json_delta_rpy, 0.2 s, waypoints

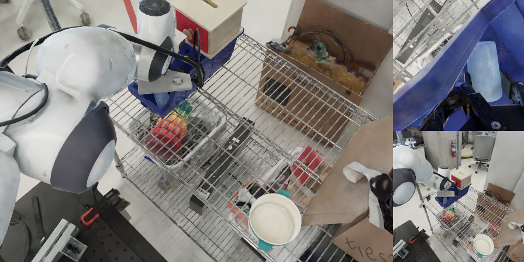R 657 314 32, 0 8 -100, -82 58 5, 45. Camera 285 -218 925, 34 35 -87, 71 -70 0

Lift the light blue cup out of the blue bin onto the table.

{"arm": {"position": {"x": 0.3, "y": 0.0, "z": -3.8}, "rotation": {"roll": -0.1, "pitch": 0.1, "yaw": 0.5}, "grip": 0.06}}
